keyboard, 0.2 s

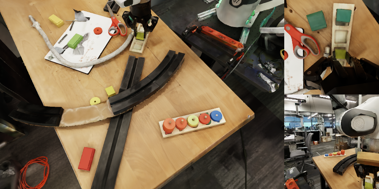R -9 575 572, 0 100 0, 97 -1 -26, 31. Camera 606, -1 89 45, 100 1 0

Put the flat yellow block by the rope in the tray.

> x31
